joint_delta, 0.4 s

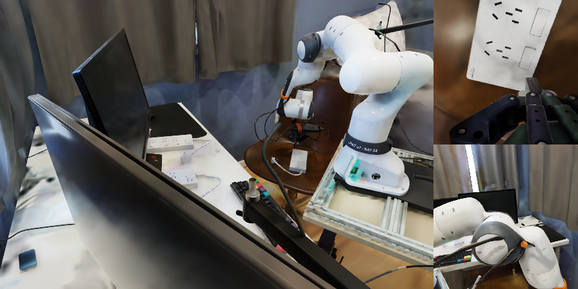R joints -44 72 -7 -92 28 164 -14, 346 -488 -215, 2 -2 -100, 86 51 0, 0. Camera -25 877 588, 48 -71 -51, -83 -56 0

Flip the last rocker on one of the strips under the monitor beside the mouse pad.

R567307474314498473539500
